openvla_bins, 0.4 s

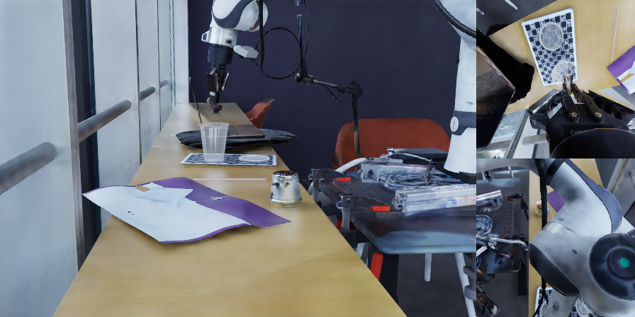R -74 -185 1593, -15 96 22, -27 18 -95, 19. Camera 323, 0 -98 -19

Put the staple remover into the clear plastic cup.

128 128 128 128 128 128 1
